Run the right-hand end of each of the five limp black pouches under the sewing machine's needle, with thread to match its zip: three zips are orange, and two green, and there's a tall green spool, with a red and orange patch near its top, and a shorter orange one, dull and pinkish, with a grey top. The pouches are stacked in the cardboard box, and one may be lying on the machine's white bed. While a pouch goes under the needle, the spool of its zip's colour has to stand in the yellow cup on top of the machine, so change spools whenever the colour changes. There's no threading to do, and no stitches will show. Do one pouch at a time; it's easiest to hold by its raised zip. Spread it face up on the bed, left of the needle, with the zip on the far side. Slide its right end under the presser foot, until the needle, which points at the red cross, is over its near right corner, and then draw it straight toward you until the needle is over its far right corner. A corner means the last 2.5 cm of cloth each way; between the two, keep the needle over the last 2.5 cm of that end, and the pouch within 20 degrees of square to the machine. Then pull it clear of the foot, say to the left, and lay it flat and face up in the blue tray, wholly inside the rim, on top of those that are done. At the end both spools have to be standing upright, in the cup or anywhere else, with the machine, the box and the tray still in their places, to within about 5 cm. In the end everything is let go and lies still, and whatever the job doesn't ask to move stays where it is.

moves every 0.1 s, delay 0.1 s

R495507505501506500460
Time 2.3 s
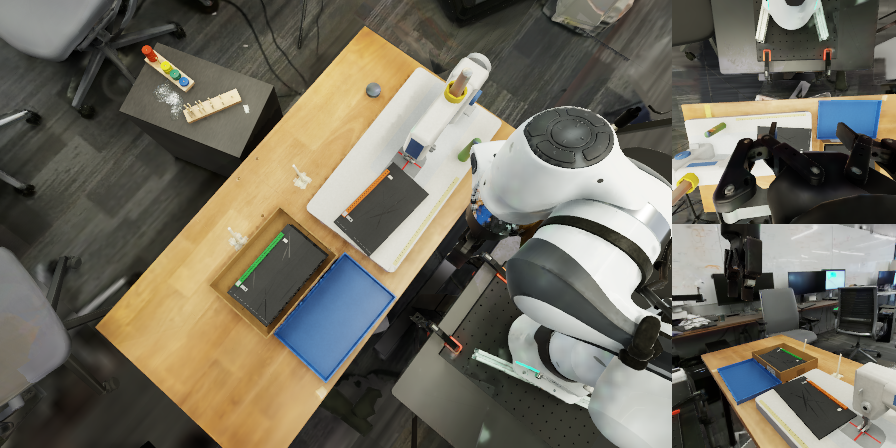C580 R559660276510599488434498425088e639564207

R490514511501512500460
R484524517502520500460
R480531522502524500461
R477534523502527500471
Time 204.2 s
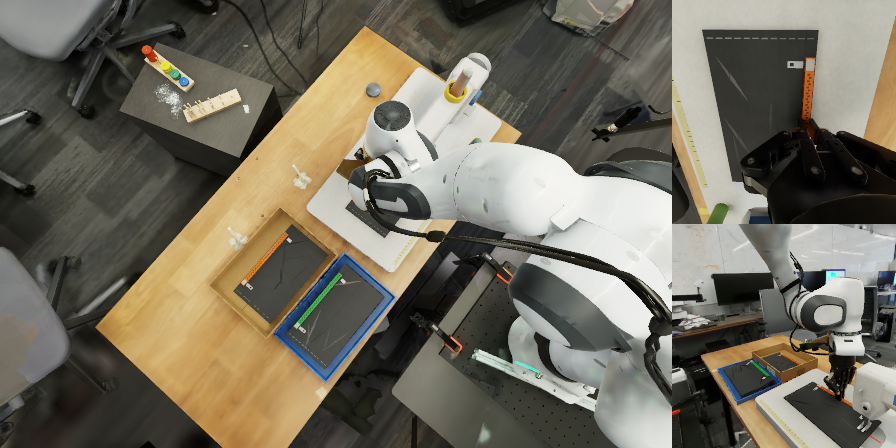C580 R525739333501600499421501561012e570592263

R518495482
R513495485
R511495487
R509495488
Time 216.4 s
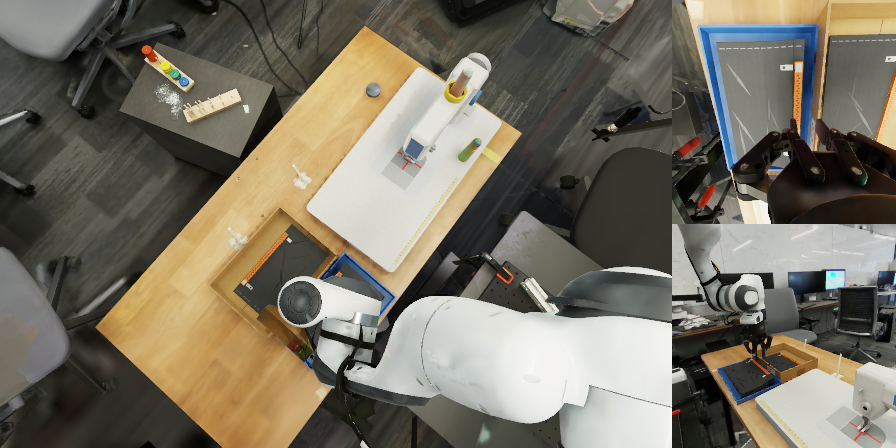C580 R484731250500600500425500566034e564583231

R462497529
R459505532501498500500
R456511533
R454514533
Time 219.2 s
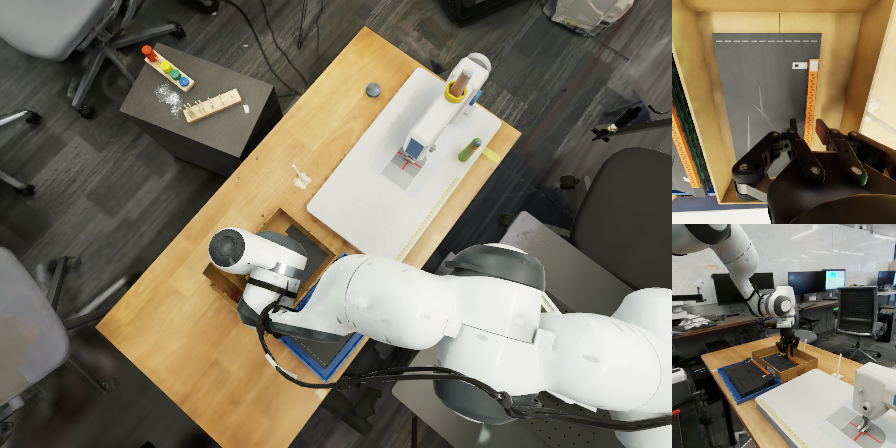C580 R450743275500600502424499565035e546616242

R496508502
R497504500
R498500498
R499498498
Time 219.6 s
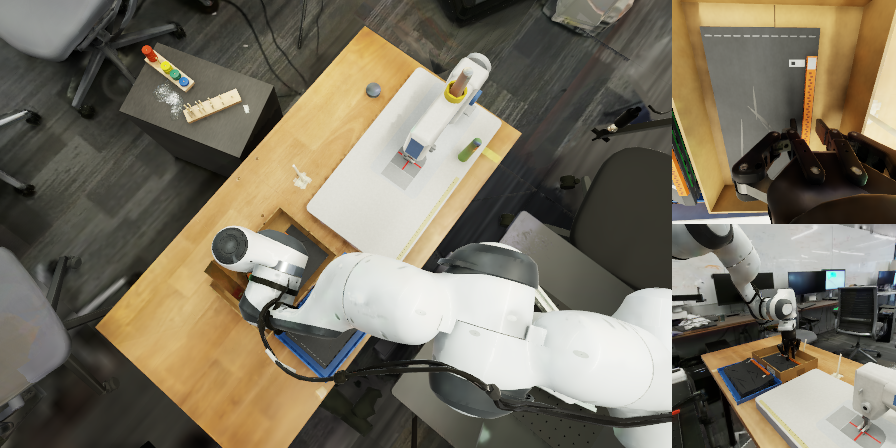C580 R449746276499600502423498564035e545618242

R500497498
R501498499
R502499499
R502499500
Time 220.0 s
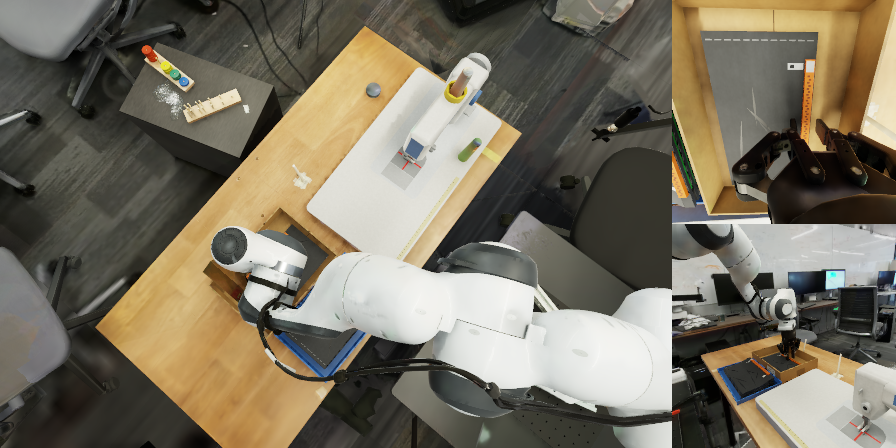C580 R448746276498600501423498564035e545618243

R502499500
R502499500
R502499499
R502499499
R502499499
R502499499
R502499499
R502499499
R502499499
R502499500
R502498500500500500492
R502498500500500500492
R502498500500500500481
R502498500500500500486
R501499500500500500489
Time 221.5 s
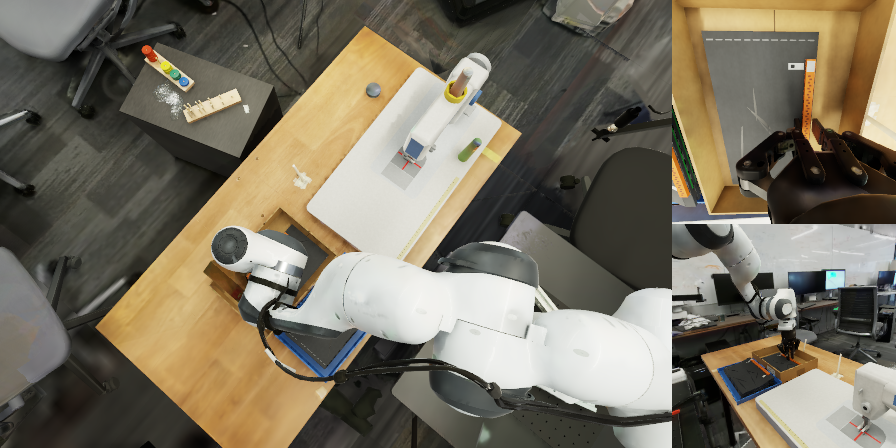C580 R448746276498600501423498564019e545618243

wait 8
R500503500
R500505500
R500505500
R499504500
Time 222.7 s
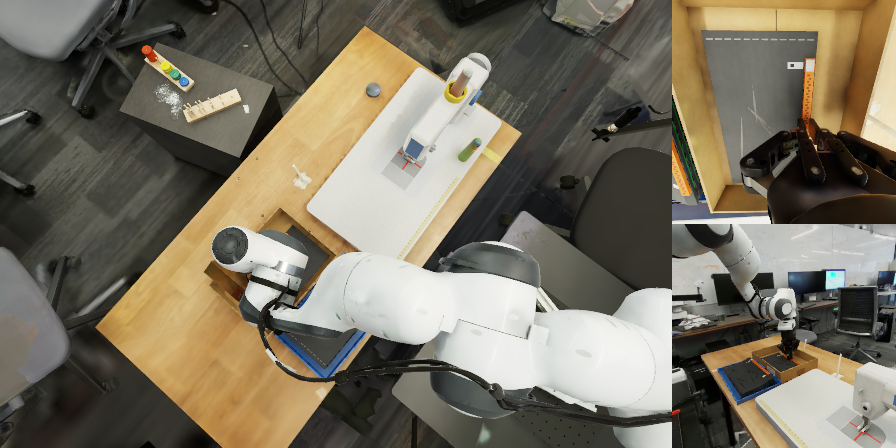C580 R449746276499600501423498564013e546617243

R498503501
R497503501
R497503501
R497503501
R497503501501500501486
R498503501501500500486
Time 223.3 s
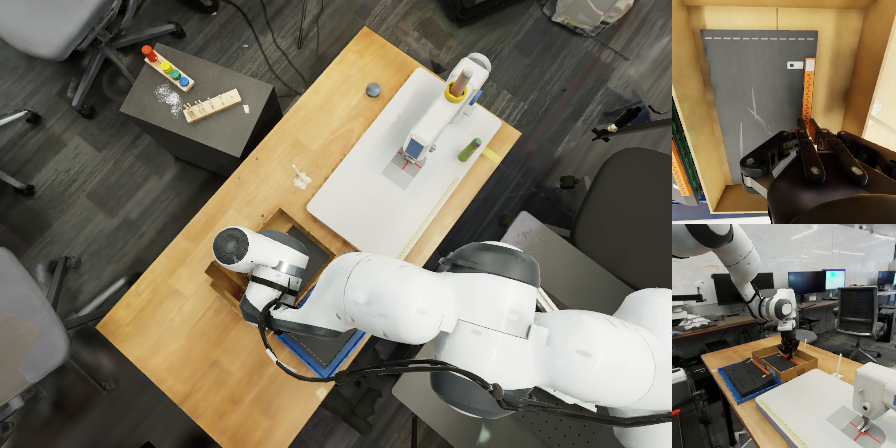C580 R449746276499600501423498564012e546617243

R498502500500500500488
R498502500500500500488
R498502500500500500488
R498502500
R498502500
R498502500
R498502500
R499502500
R500502500
